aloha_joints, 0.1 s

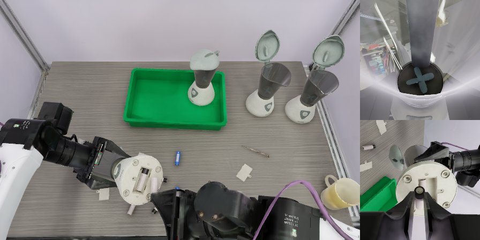R joints 74 69 76 -41 -8 -101, 115 47 315, 9 82 -56, -2 56 83, 13. L joints -5 79 75 -83 48 -69, 204 140 254, -3 -74 -67, 89 -32 32, 61. Camera -3 7 850, 50 -1 -86, -1 -100 1
[-0.083, 1.380, 1.314, -1.441, 0.831, -1.205, 0.68, 1.286, 1.207, 1.322, -0.719, -0.137, -1.755, 0.15]

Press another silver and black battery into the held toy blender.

[-0.083, 1.380, 1.314, -1.441, 0.831, -1.205, 0.24, 1.290, 1.212, 1.326, -0.658, -0.157, -1.767, 0.00]
